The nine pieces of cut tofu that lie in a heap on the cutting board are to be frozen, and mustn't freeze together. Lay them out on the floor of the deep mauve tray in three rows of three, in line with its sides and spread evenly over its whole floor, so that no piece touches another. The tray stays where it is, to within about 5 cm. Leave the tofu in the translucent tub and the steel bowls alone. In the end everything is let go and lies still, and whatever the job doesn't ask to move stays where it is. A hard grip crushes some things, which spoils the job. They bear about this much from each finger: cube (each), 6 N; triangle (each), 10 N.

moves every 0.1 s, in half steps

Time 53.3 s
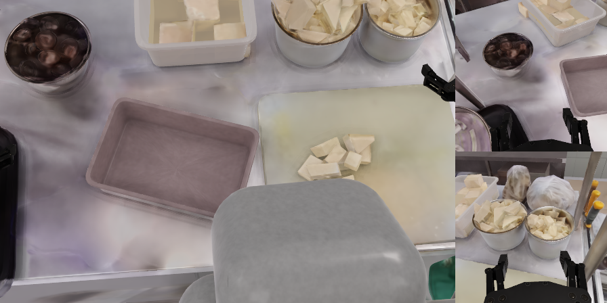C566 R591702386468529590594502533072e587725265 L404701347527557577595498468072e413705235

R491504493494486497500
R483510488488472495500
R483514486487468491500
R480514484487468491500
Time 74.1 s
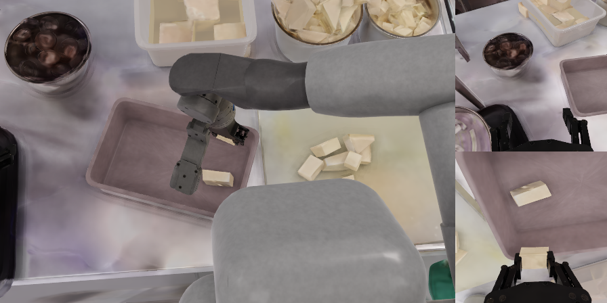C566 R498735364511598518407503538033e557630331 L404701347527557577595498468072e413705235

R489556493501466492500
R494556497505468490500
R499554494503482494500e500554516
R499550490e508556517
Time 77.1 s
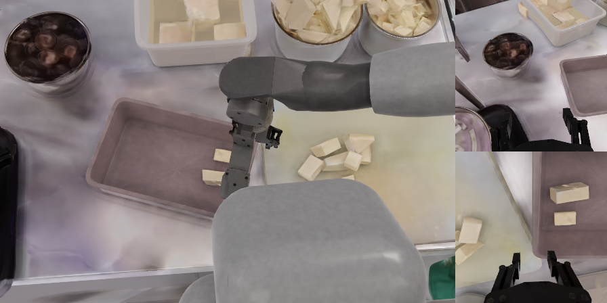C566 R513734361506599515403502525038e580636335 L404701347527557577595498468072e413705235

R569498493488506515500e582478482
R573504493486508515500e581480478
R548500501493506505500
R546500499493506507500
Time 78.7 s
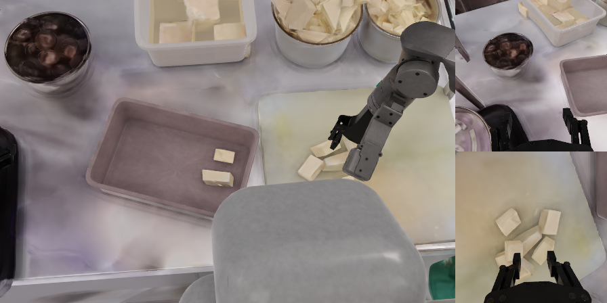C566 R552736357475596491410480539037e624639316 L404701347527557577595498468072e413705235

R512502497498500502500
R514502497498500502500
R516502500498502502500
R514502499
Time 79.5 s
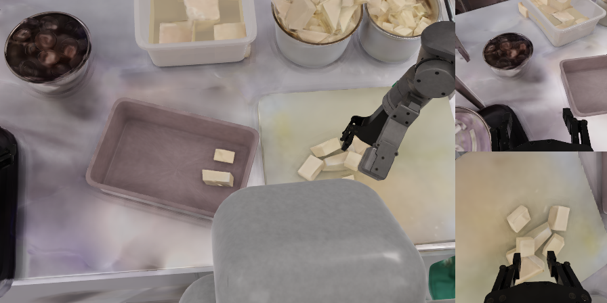C566 R557736357472595489411478540037e627642313 L404701347527557577595498468072e413705235

hold
hold
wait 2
R498508498504500484500
R496516498505502468500
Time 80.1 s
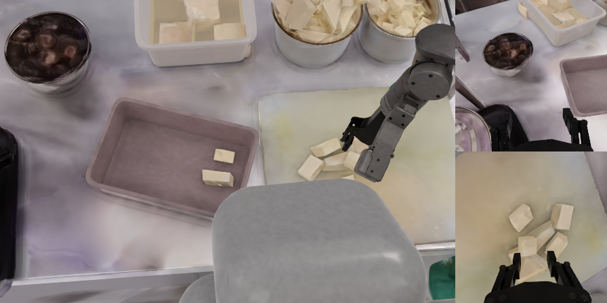C566 R557737357479597491410484541037e626641314 L404701347527557577595498468072e413705235

R492516495508498463500
R498518496508498463500
R498524496505498474500
R500528498503498488500
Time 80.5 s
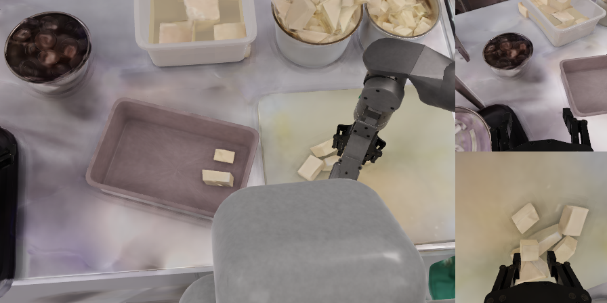C566 R557741357500600496408501540037e617638321 L404701347527557577595498468072e413705235

R504530496
R502526496e487502509
R502514498498500498495e489498507
R502504502500500498495
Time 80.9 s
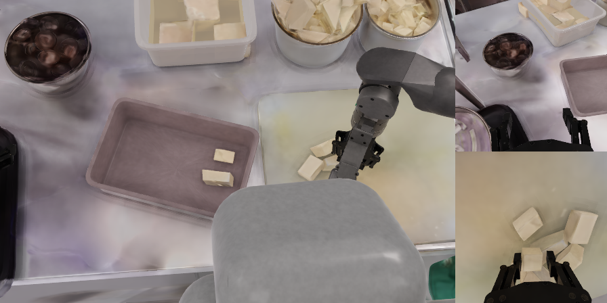C566 R557746356501600496409503540034e615639323 L404701347527557577595498468072e413705235

R500500502500500498495
R500500500500500500495
R500500500500500500495
R500500500500500500495
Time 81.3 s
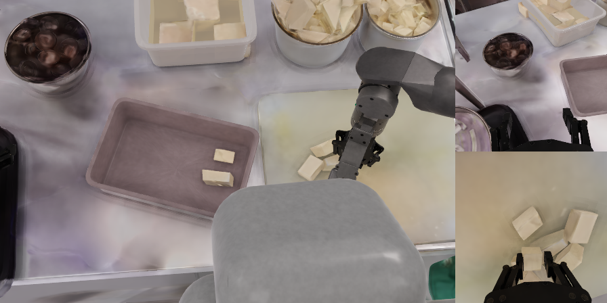C566 R557745356501600496408503540028e615639323 L404701347527557577595498468072e413705235

R500500500500500500495
R500500500500500500495
R500500500500500500495
R500500500500500500495
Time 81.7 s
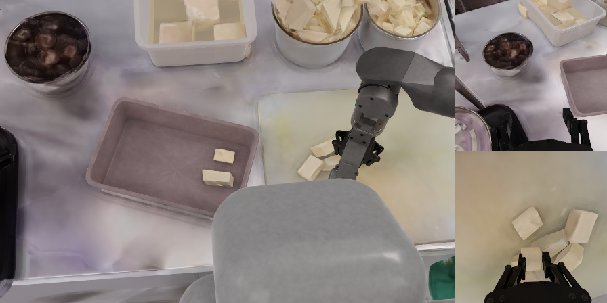C566 R557745356501600496408503540023e615639323 L404701347527557577595498468072e413705235

R500500500500500500495
R500500500500500500495
R500500500500500500495
R500490500500500500509
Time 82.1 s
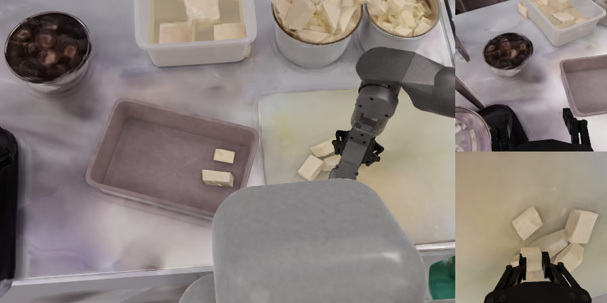C566 R557745356501600496408503540021e615639323 L404701347527557577595498468072e413705235

R500480500
R500458502
R500444502
R500462504
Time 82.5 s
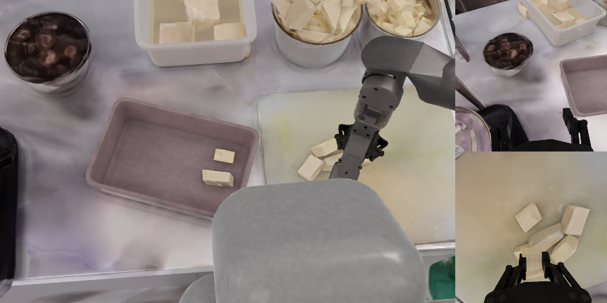C566 R557738356501600496409503540021e616636321 L404701347527557577595498468072e413705235

R500488504
hold
hold
R486486497
R473474493500496500500
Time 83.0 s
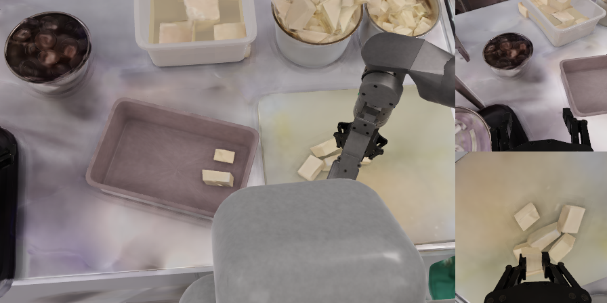C566 R555736355501600495408503540021e615635321 L404701347527557577595498468072e413705235

R449480489502492500500
R435494485502492500500e451476525
R432500481502492500500e443476526
R437500486502492498500
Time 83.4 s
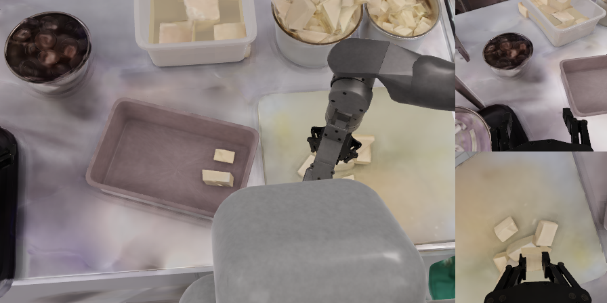C566 R543734352501600497406502535021e607631326 L404701347527557577595498468072e413705235

R433500483502492500500
R429500483502492500500
R451500487500494500500
R451500487500492500500
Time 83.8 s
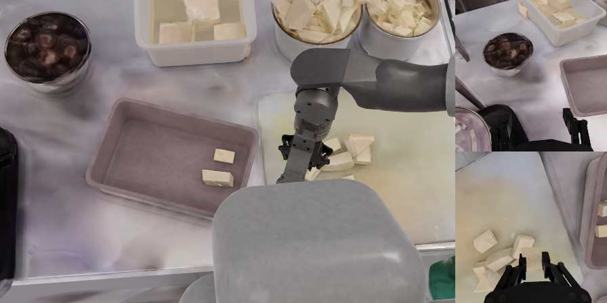C566 R531734349501600498405502530021e597631330 L404701347527557577595498468072e413705235

R439500484502492500500e444488513
R430500479502490502500e434488514
R455500491502494500500
R453500491502494500500
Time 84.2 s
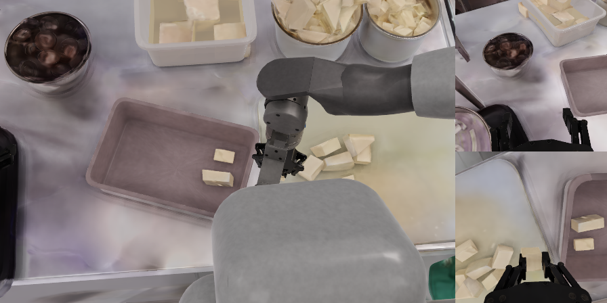C566 R519734346501600498403501525021e587629332 L404701347527557577595498468072e413705235

R439500486502492500500
R430500481500492500500
R453500487
R451506487502496500500
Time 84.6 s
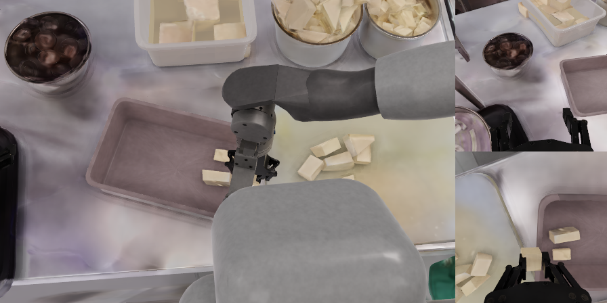C566 R508734343500600499402501521021e577631334 L404701347527557577595498468072e413705235

R439510484502494500500e443508504
R430512479500494502500
R453508489
R465530490500498500500
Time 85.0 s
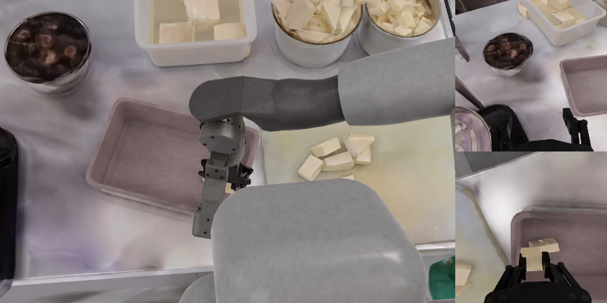C566 R497737341500600500402500518022e567633334 L404701347527557577595498468072e413705235

R465552490
R465558486
R479536492e483540506
R490532497e495542508
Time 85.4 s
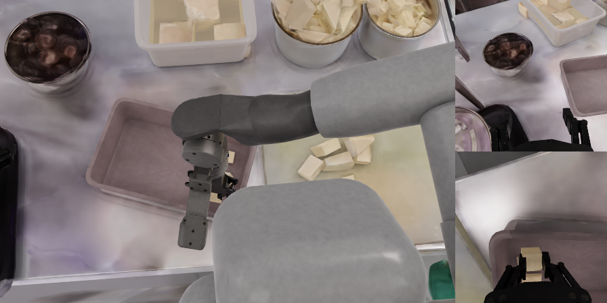C566 R491745339500600500401500517022e561640335 L404701347527557577595498468072e413705235

R494536495
R496536498
R496530498
R498520498
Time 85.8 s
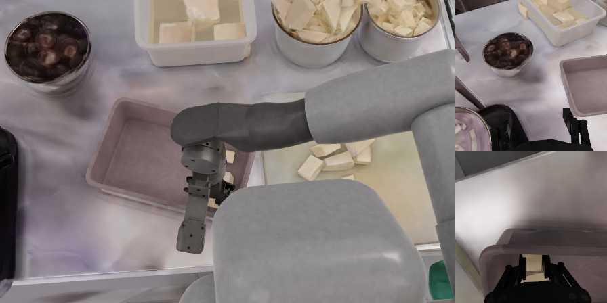C566 R490752339500600499402500518022e560646336 L404701347527557577595498468072e413705235

R500516500e506528505
R500516502e508530505
R498516496
R500514498
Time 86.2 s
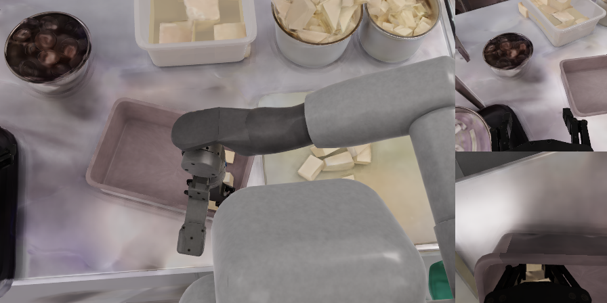C566 R490754339500600499402500517022e560650336 L404701347527557577595498468072e413705235

R500514500
R500514500
R500510500500498500514e506518503
R500506500500498500508e506518503
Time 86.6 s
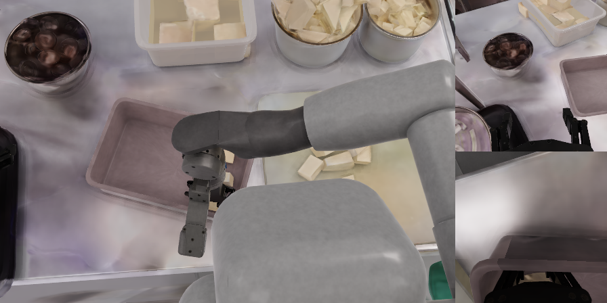C566 R490757339500600500401500517028e560652336 L404701347527557577595498468072e413705235

hold
hold
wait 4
R500484500
R500468500
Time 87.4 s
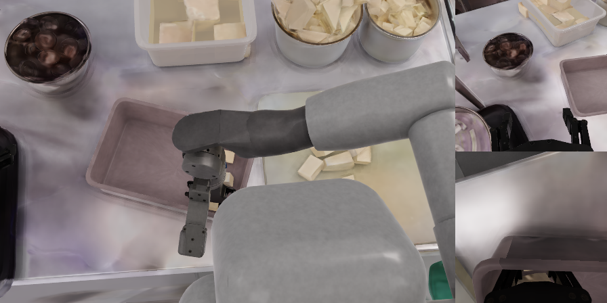C566 R491755338500600499401500517030e562652337 L404701347527557577595498468072e413705235

R502446502
R504436504
R525424513496508502500
R545418517488514503500
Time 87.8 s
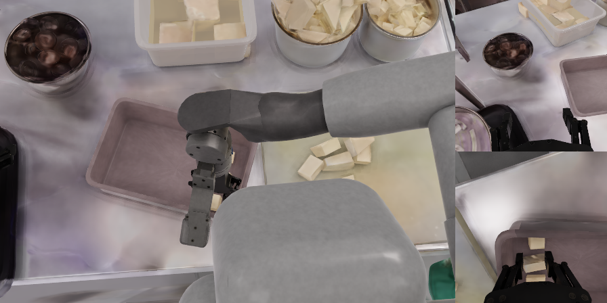C566 R494742339500600495402501520030e568645337 L404701347527557577595498468072e413705235

R560446526485518505511
R564480524485518507511
R568496521485518505508e567482493
R541500510492510503500e531474493
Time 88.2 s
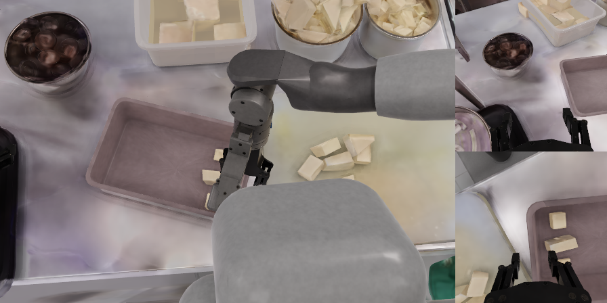C566 R506737343495599485405500532041e582642336 L404701347527557577595498468072e413705235

R544500519494510503500
R559504518487514505500
R572510523483518504500
R543508512490512503500
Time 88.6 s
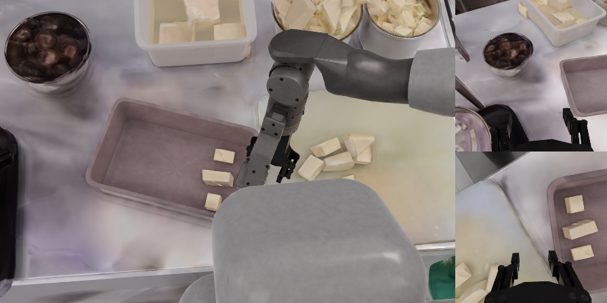C566 R517737347490597478408500540041e592642334 L404701347527557577595498468072e413705235

R543508514492512503500e529490491
R555506516487514507500e540490486
R566506525487518505500
R541504516492512503500
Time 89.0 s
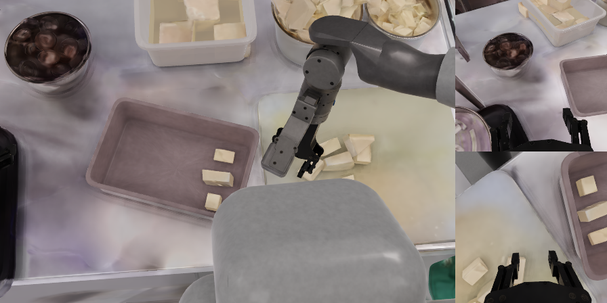C566 R527738350484594471413500549041e600642332 L404701347527557577595498468072e413705235

R531506509491512505500
R531506507489512507500
R533506511489512505500e517494492
R525504507491510505500e507488495
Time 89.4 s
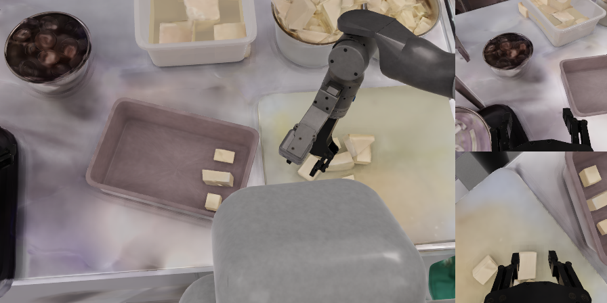C566 R533739351477591465417500555041e604643330 L404701347527557577595498468072e413705235

R521502510496508502500
R513502507498506502500
R508504505496506504500
R508508501493510505500
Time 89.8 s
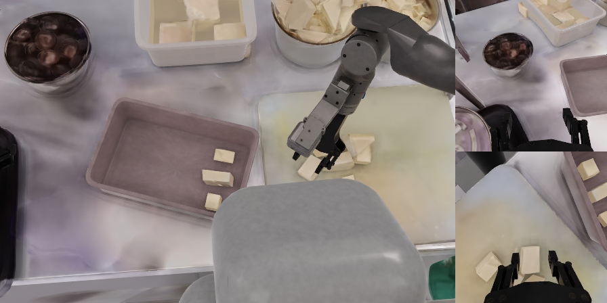C566 R535740352473589464420500559041e605643330 L404701347527557577595498468072e413705235

R510512501491510505500e504502498
R508512501491510505500e500502500
R510512505494510503500
R504506502496506504500
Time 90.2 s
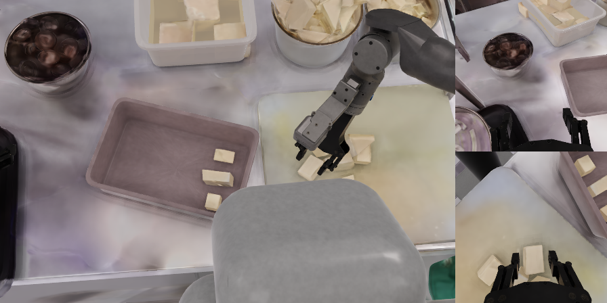C566 R537742353467586461424500565041e606644329 L404701347527557577595498468072e413705235

R504504500
hold
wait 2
R500518500500500498500
R500534500502500496500
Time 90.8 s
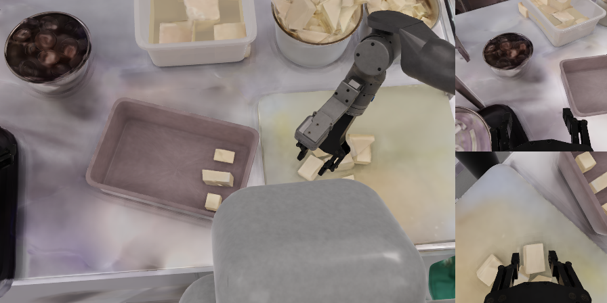C566 R537744353467586461424500565041e606645330 L404701347527557577595498468072e413705235

R498536496
R498530496
R500526500
R500522500
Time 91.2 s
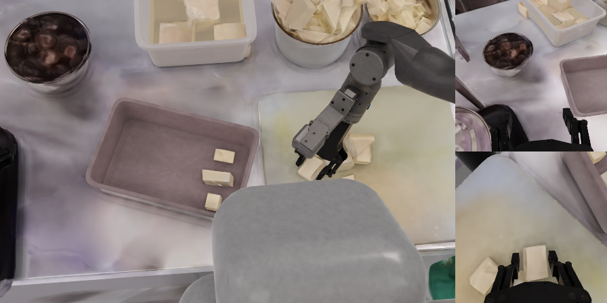C566 R537750353468587462424501565041e605648331 L404701347527557577595498468072e413705235

R498512500500500500495
R498504498500500500495
R498502500500500500495
R498502500500500500495
